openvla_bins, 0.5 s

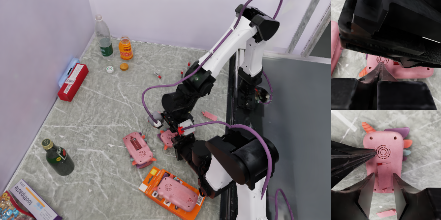R 49 73 944, -32 70 63, -53 -69 49, 34. L 29 108 924, -52 -55 66, 85 -43 31, 0. Camera 850, 1 -59 -81

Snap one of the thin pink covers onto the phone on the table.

136 124 131 137 139 120 98 128 128 128 128 128 128 0
